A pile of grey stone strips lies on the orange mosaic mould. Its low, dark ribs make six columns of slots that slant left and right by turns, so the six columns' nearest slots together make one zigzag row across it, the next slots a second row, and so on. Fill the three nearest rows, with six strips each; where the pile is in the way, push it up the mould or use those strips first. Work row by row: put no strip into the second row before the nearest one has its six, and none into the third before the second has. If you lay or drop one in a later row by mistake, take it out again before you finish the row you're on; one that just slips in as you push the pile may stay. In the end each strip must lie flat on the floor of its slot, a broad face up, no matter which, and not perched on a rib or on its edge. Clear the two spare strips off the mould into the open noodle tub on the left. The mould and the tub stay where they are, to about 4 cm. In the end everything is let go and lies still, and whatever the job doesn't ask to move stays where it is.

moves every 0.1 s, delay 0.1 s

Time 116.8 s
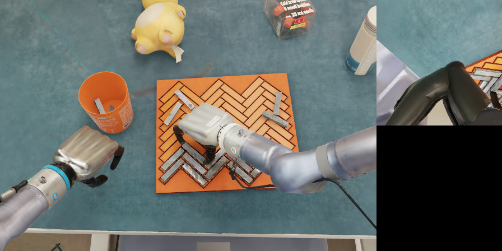C563 R489706339462583459427500569061e568613306 L447691321528594481555500583018e383598275

hold
R500500501500500500521
R500500501500500500521
R500500501500500500511
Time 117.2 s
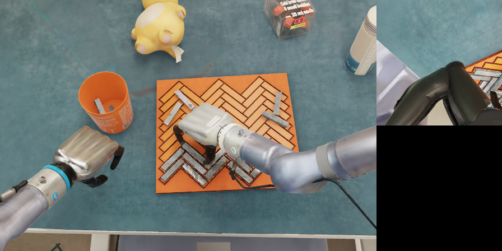C563 R489706339462583459427500569065e568613306 L447691321528594481555500583018e383598275

R500500500500500500505
hold
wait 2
R502493502500501500500
R504486503499503500500
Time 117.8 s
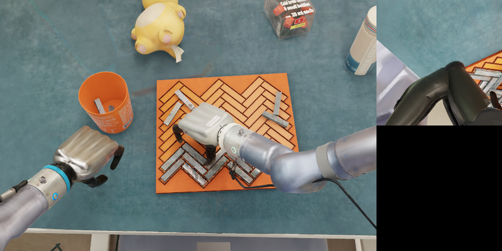C563 R490706339462583459427500569071e569613306 L447691321528594481555500583018e383598275

R516485512498513499460
R527488518497523498460
R535493522496529497471
R537495523495530497488
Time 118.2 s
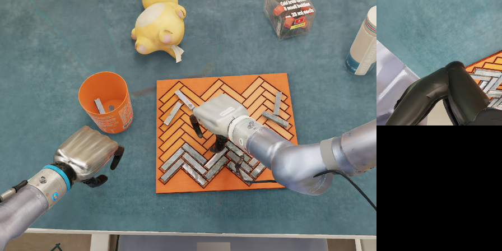C563 R498702343455582465445505583029e569608308 L447691321528594481555500583018e383598275

R538496523495531497500
R538497523495531497500
R537499522495531496500
R537500522495531496500
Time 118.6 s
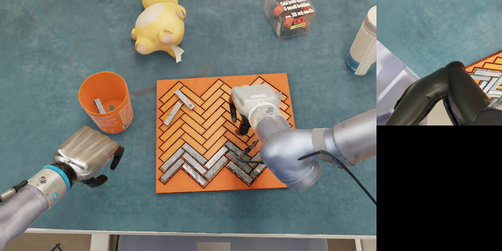C563 R515701352447583481486513598020e567606309 L447691321528594481555500583018e383598275

R532501518495528497500
R529503515496525498500
R519504510497518499500
R511505505498511499500
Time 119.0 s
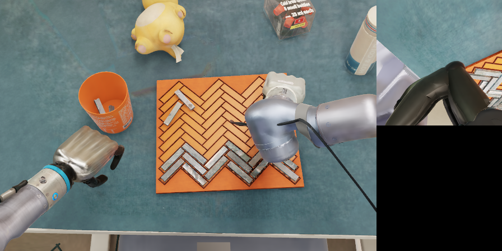C563 R529701359446584497525519595020e563606309 L447691321528594481555500583018e383598275

R503503502499504500500
hold
R498500499
hold
